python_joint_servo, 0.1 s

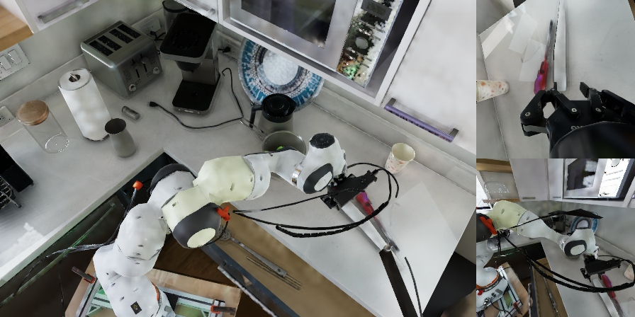R joints -40 27 -9 -94 -18 138 -82, 464 -594 87, -2 -41 -91, -71 65 -28, 60. Camera -168 -367 1176, 55 14 -82, 24 -97 0
arm.servo_j([-0.702, 0.476, -0.164, -1.648, -0.306, 2.415, -1.429])
arm.gripper.move(0.060)

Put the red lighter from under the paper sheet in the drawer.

arm.servo_j([-0.767, 0.838, -0.136, -1.097, -0.204, 2.215, -1.469])
